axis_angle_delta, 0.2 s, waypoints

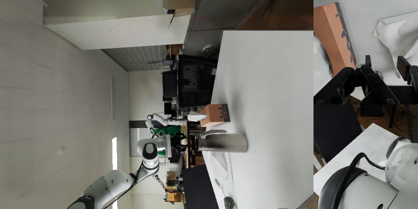R 658 89 238, 16 4 -99, -62 78 -6, 42. Camera 95 -612 385, 82 57 8, 5 7 -100

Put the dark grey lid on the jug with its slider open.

position: 2.6 2.2 -1.3; rotation: 0.47 -0.79 -0.39 3.8; gripper: 4.2
